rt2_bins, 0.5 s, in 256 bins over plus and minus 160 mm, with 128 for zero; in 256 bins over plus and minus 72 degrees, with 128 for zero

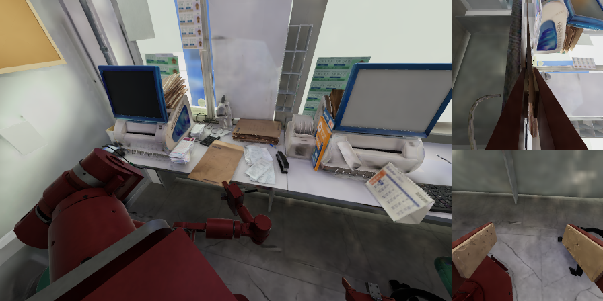R 500 -153 -87, 61 39 -69, 54 -84 1, 74. L 442 441 15, 31 95 0, 1 0 100, 2. Base. Head 48 40. Camera 101 54 626, 54 58 -61, 71 -70 -4

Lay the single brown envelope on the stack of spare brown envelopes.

0 128 128 128 128 128 128 1 123 126 146 127 126 129 255 128 128 128 128 128
